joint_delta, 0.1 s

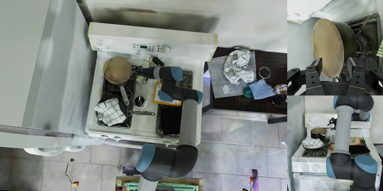R joints -186 -51 78 -122 -36 6, 762 249 342, 14 80 -59, -10 -58 -81, 45. Camera 351 165 1597, 21 2 -98, 10 -99 0

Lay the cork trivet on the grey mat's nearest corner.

R510512503472499517499
